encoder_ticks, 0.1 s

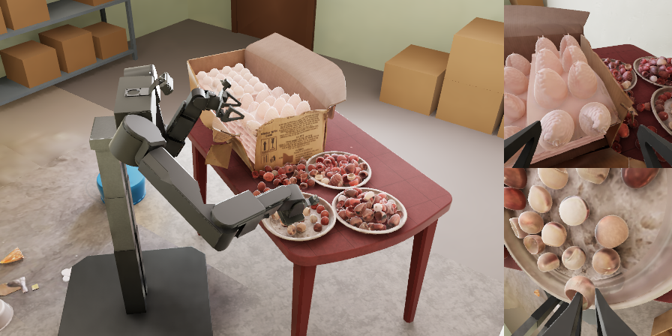R joints -57 44 73 -84 -95 -15 68, 467 -201 60, -3 40 -92, 28 -88 -39, 12. L joints 6 -8 6 142 9 2 -80, 360 240 264, 93 1 -37, 0 -100 -1, 99. Camera 172 -1542 1217, 11 82 -56, 99 -13 0
1396,2549,2883,1097,971,1876,2820,12,2113,1959,2114,3667,2152,2072,1137,99

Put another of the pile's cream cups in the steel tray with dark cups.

1409,2540,2894,1114,980,1885,2813,7,2113,1959,2114,3667,2152,2072,1137,99
